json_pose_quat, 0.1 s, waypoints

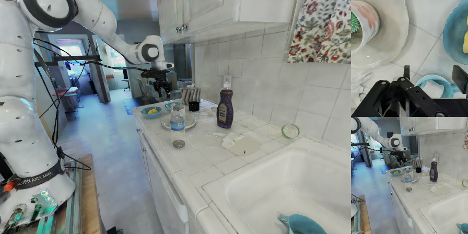R 617 218 145, 11 2 -99, -37 93 -2, 62. Camera 217 -602 376, 46 80 -38, 85 -52 -7
{"arm": {"position": [0.617, 0.218, 0.145], "rotation": [0.057, -0.188, 0.981, -0.001], "gripper": 0.062}}

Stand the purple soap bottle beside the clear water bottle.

{"arm": {"position": [0.623, 0.183, 0.158], "rotation": [0.095, -0.175, 0.980, 0.015]}}
